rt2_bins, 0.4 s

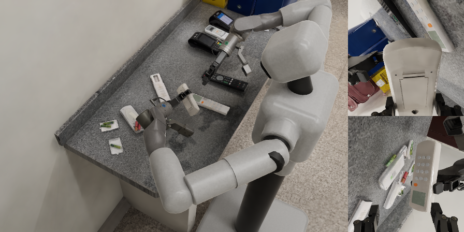R 353 -125 134, 20 86 -47, -18 50 84, 64. L 394 -14 128, -7 -93 -37, 52 28 -81, 48. Camera -9 853 1169, 29 -56 -77, -89 -46 0

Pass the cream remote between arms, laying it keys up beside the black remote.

0 130 153 138 171 119 131 28 130 127 139 90 150 132 139
